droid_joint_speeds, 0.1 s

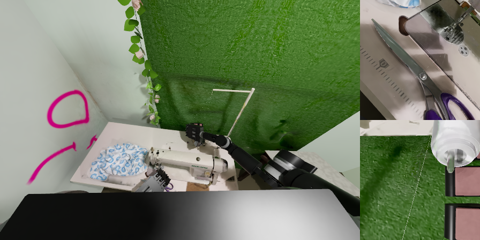R joints 142 -92 -143 -26 89 19 -122, 686 -183 113, 3 2 -100, 99 11 3, 24, tips -22 92 161, -25 135 163, -40 139 124, -37 151 93. L joints 108 102 86 55 -117 -59 -1, 286 138 89, -4 -73 -68, -100 0 5, 78, tips -27 -96 159, -7 -178 185, -14 -201 161, -14 -218 131. Torso joints 73. Base. Camera 109 1 972, 65 -1 -76, -1 -100 0

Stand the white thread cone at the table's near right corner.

[0.01, 0.15, 0.20, -0.44, -0.94, 0.24, 0.92, 0.81, 0.000, 0.000, 0.000, 0.000, 0.000, 0.000, 0.000, 0.000, 0.000, 0.000, 0.000, 0.000, 0.00, 0.00, 0.00, 0.00, 0.00, 0.00, 0.00, 0.36, 0.000, 0.000, 0.000, 0.000, 0.000, 0.000, 0.000, 0.000, 0.000, 0.000, 0.000, 0.000, 0.000, 0.000, 0.000, 0.00]
